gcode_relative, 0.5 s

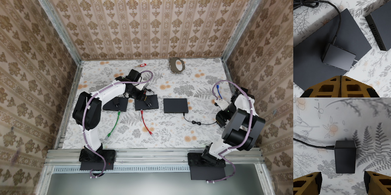R 228 -425 70, -1 0 -100, 49 -87 -1, 51. L 341 57 97, 12 -44 -89, -46 -82 35, 0. Camera -161 -9 975, 50 5 -86, 4 -100 -3

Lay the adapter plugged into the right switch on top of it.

T1 G91 G1 X-9.2 Y-4.2 Z-25.2 A0.3 B0.3 C0.2 S52.2
